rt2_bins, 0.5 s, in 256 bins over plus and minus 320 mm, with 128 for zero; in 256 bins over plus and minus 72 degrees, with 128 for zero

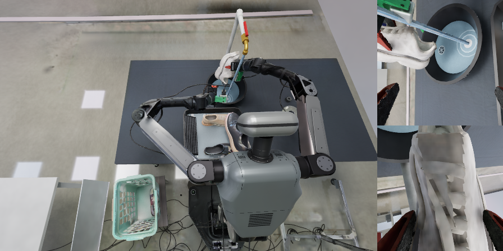R 678 -35 272, 58 39 -72, -23 92 31, 60. L 452 95 300, 57 -51 -65, -72 6 -69, 91. Camera -67 288 1166, 36 -2 -93, -6 -100 0

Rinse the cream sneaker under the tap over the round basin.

0 104 137 117 174 168 118 201 128 128 128 128 128 128 0
